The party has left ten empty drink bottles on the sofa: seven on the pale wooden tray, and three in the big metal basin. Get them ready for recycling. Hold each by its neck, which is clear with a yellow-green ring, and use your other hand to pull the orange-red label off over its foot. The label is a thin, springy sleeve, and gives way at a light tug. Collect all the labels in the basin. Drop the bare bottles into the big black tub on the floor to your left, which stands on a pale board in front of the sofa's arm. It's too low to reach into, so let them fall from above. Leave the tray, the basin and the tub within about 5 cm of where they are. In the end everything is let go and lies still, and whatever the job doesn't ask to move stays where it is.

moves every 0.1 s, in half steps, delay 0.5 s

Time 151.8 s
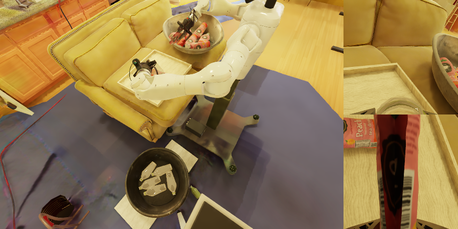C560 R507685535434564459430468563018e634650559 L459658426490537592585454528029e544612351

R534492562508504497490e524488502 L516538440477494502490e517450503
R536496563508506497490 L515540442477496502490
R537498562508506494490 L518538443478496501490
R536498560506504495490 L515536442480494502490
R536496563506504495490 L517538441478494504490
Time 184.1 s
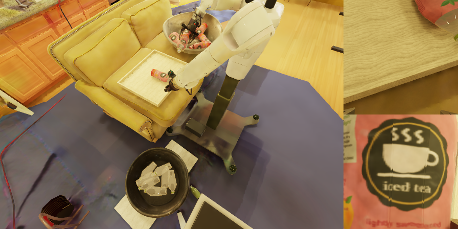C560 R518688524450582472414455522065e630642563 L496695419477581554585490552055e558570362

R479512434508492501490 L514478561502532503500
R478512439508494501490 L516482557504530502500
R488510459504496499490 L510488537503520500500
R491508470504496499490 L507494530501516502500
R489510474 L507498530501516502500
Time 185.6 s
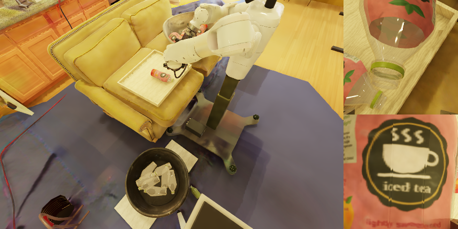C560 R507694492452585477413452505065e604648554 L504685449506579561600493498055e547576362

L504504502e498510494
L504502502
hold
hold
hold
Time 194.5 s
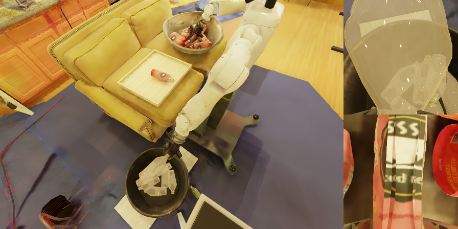C560 R541723585456590504430463562044e649640562 L486739312460584464437504578035e549603349

R479448525506500491500
R469468542507498490500
R465486550509498489500
R466492552509496489500
R469496552507494490500
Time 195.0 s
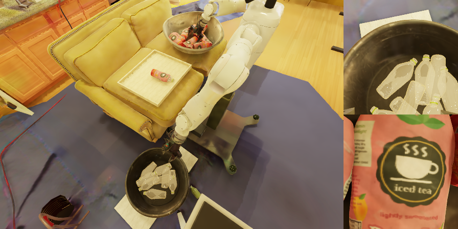C560 R543720586461592506430466562084e646640562 L486739312460584464437504578055e549603349

R472494554507492490500
R485494533505496494500
R488492528505494496500
R491494531505490494500
R487492534505492494500
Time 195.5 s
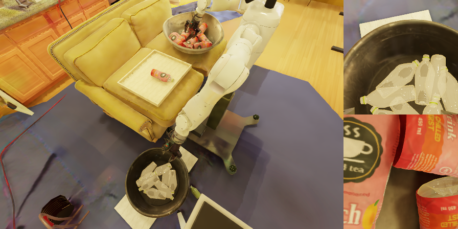C560 R536716596469594511424468557084e634641563 L486739312460584464437504578055e549603349

R491494521505496496500
R493500517505496496500
R493504515503494498500
R492504513503494498500
R494504516503494498500
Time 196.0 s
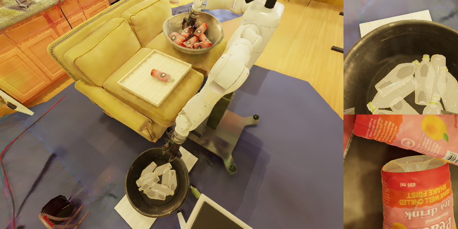C560 R532714606474596514418470549084e624640563 L486739312460584464437504578055e549603349

R492504513503494498500
R495504513503494498500
R494502509
R496500508
R497498502
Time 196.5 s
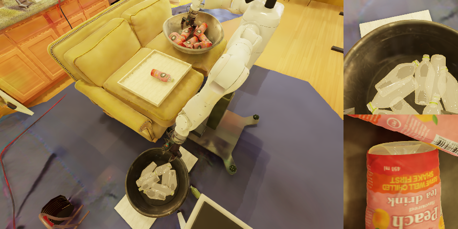C560 R530715610476596516415471544084e619640563 L486739312460584464437504578055e549603349

hold
hold
hold
hold
R500518507 L499494516504506502500
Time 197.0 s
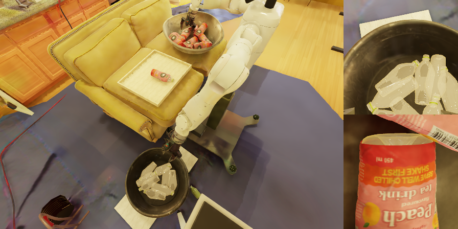C560 R530716612476596516414472541084e617640562 L486739312460584464437504578055e549602349

R505540514502502499500 L499488530508514504500
R503558515 L504480546511520505500
R495562511 L508476556511524505500
R493550507499502498500 L507476561511526505500
R497538507 L509476560511526505500
R500520503500502500490 L509476560512526506500
R501506502500502500490 L509476560512526506500
R502478496497502502481 L512476561511526505500
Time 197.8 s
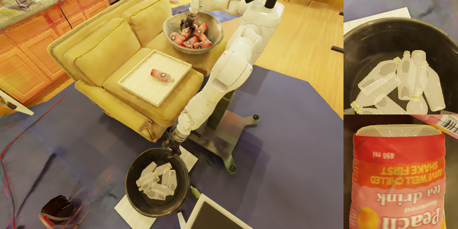C560 R528724615476596517414471541084e614642561 L486735321453585476448496586055e551598349

R504456495495502504481 L509474560509526506500
R502436486488506514481 L508476556509524506500
R500430476482510523481 L509478553509522506500
R504450482486508518481 L506484535505516504500
R502456476483508517481 L506482540505518504500
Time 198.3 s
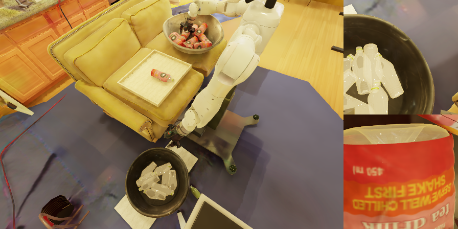C560 R528728615477596517414472543071e612643560 L487728337445583497471484594055e553591350

R502448464476510522490 L506476553507522507500
R507440465475514523490 L509474560509524509500
R506442461475514523490 L510476559507526507500
R505446455473514524490 L509474560507526507500
R505446455473514524490 L506472560507524507500
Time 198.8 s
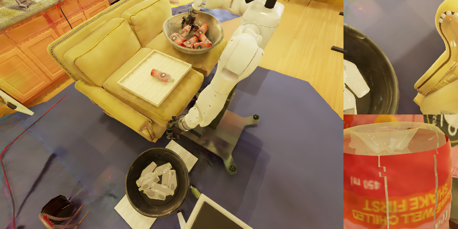C560 R529715611465594508421467552066e622640563 L488724349442581512488477597055e555587351

R504448450474514521490 L507472561509524509500
R503448449472516520490 L507472561509524509500
R503450446472516520490e555502490 L507474561506524508500
R503452446472516520490e555500488 L506472563507526510500
R500454441471516518490 L506472563507526510500
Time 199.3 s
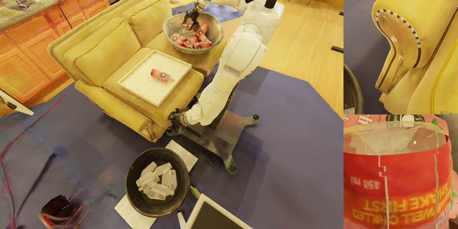C560 R529700599444583490438466571065e637639564 L489717365442575533514469594055e556585352

R501456443472516515490 L506472560506524508500
R503476463484508509490 L502482538504514505500
R502478464484508509490 L504482539503514508500
R495466449475514513490 L507476551504520509500
R497464438472516513490 L509472565507524510500
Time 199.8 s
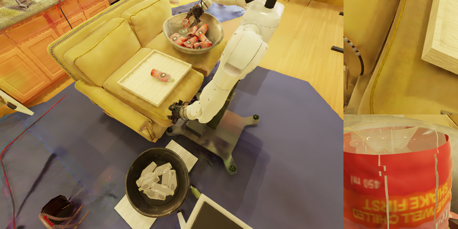C560 R529687585428567481455477586065e651638562 L491710381446568550537466586055e556583353

R497470438473514510490 L507472561505524511500
R496472436473514510490e532506482 L508472563505524511500
R493472436473514510490e529534475 L508470566505524511500
R491470433471516511490 L507470564505524511500
R488468435471516511490 L508470563505524511500
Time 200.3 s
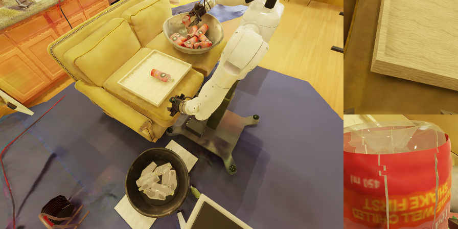C560 R528678573419554477468492595065e661635559 L493705393451562561553465577055e556583353

R488472432468514511490 L508470563504524512500
R487474433470514509490 L509470567504524512500
R484478433469514508490 L508470566507522513500
R483480431469514508490 L508472566507522513500
R480484431469514508490 L511472566504522512500
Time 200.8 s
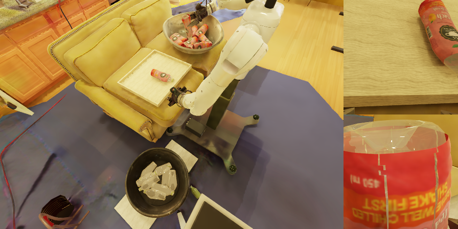C560 R527672559412542477481513597065e667639554 L495699407459556572570468564055e556582353

R480486428467514506490 L508470566504522512500
R479488429467514506490e483568446 L509472565504522512500
R476488429467512506490e478568442 L509474565505524514500
R473490428465512506490 L511472566505522514500
R471492432465514506490 L511472566504522512500
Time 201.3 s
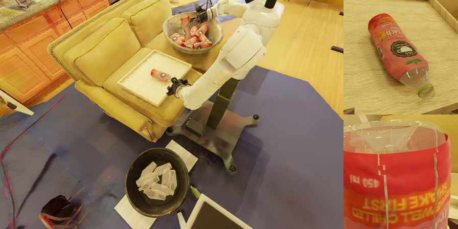C560 R522667542406529481494541591065e668655543 L498692424471549582585475546055e555584353

R471498432465514506490 L512474565502522513500
R470500431466512505490 L511474566503522515500
R469504433465512503490 L511474566505522514500
R470504441468510503490 L510476562504520512500
R481504460480506502490 L506482540501512509500
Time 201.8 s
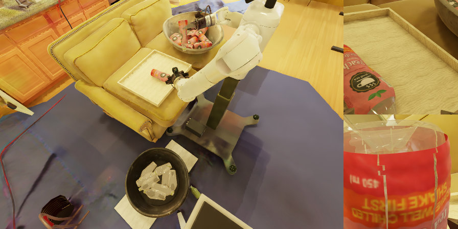C560 R516666526403520487503566575065e664670529 L501686440483545588595483527055e553586352

R483508470481506501490 L505486534503510508500
R481510474481508501490 L507492534503510508500
R482512471483506500490 L505492531502510506500
R486510478487504499490 L503492525502508506500
R488506484490504500490 L502492520502506506500
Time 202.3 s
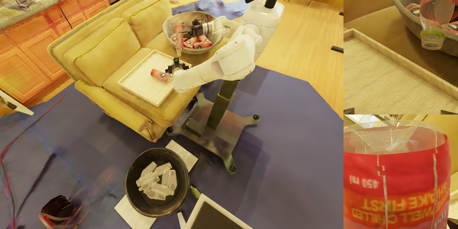C560 R509666511401514492507583555065e657680515 L503681454493542591599493511055e551591351

R491504487490504500490e491508470 L499496516501504504500
R492506489491504501490e492506471 L499498513
R492508489491502501490 L501498512500504503500
R492510489492502499490 L501498512500504503500
R493506490493502500490 L501498512502504503500
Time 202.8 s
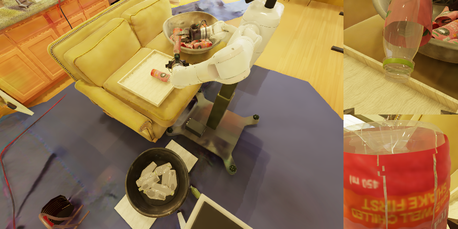C560 R505668506401513496510590543065e654683508 L505679460498540592600498503055e549595351

R495502494 L499498506
hold
hold
hold
hold
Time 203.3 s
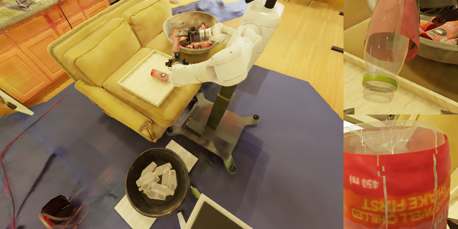C560 R503669503401512497510592537065e653684503 L506679463500540592600500500055e548597351

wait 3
L480506510499502506500
L460510519499504508500
L466512539500504510500
L482512554499504513500
L496508552500504510500
L498502541502502506500
L498500521501500504490
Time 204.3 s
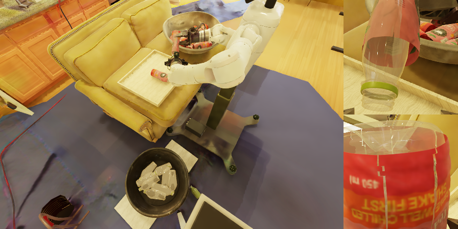C560 R503670503401512497510593536065e652684503 L503680465501540592600503498055e547601351

L499500506501500502490
L500498500500500500481
L500500500500500500481
L500500500500500500481
L500500500500500500481
